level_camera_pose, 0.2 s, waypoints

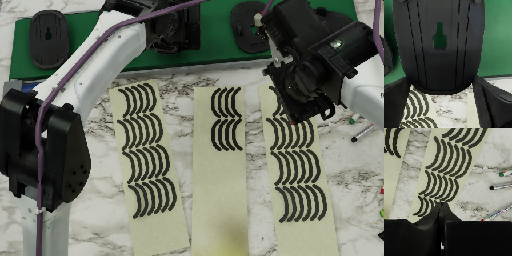R 107 712 317, -12 94 30, 92 -1 39, 0. L -118 769 506, 1 84 55, 100 2 -4, 80. Camera 852, -9 92 38, 100 9 0
R527678329488594530592499539000 L471692376501584555600502496080

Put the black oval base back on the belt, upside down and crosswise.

L472694380502581559600501495070
